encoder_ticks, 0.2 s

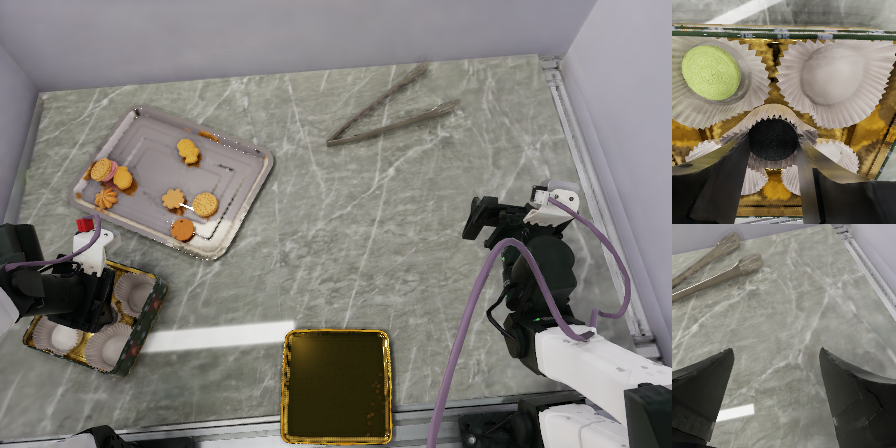R joints 3 77 12 54 13 7, 344 -317 118, 97 -16 -18, -18 -98 -8, 83. L joints 19 86 43 -34 11 39, 243 378 33, 27 -11 -96, -38 -93 0, 45. Camera 47 -30 790, 39 -1 -92, -7 -100 -2
2079,2919,2183,2659,2201,2128,83,2261,3026,2540,1657,2173,2497,45

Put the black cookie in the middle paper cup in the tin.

2079,2919,2183,2659,2201,2128,83,2260,3036,2556,1657,2171,2492,0
